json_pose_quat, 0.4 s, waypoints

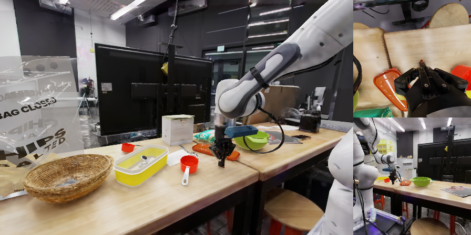R 385 42 15, 0 0 -100, 15 99 0, 6. Camera -25 579 323, 80 -58 -18, -58 -81 3
{"arm": {"position": [0.385, 0.042, 0.015], "rotation": [0.000, -0.076, -0.997, 0.002], "gripper": 0.006}}

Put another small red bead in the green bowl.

{"arm": {"position": [0.390, 0.012, 0.057], "rotation": [0.000, -0.079, -0.997, 0.003], "gripper": 0.000}}
